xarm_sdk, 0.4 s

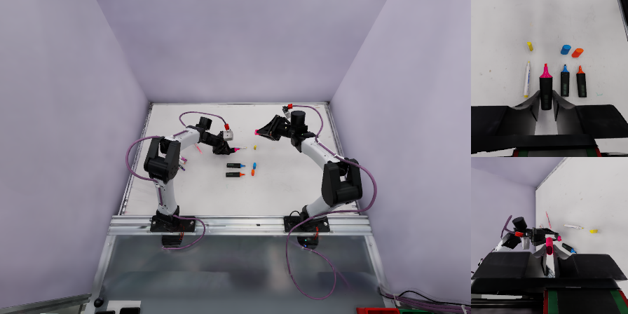R 388 -101 201, 56 73 -40, 5 -51 -86, 15. L 363 57 71, -2 -83 -55, -100 -1 4, 26. Camera -170 9 975, 48 1 -88, 0 -100 -1
right.set_servo_cartesian([387.7, -100.6, 200.7, -115.1, -18.6, -28.9])
right.set_gripper_position(144)
left.set_servo_cartesian([362.8, 56.5, 71.4, 175.9, -56.3, -86.1])
left.set_gripper_position(250)

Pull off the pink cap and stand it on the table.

right.set_servo_cartesian([386.7, -105.9, 200.5, -116.1, -19.2, -28.6])
right.set_gripper_position(0)
left.set_servo_cartesian([367.3, 33.8, 45.3, 178.9, -38.9, -89.1])
left.set_gripper_position(147)
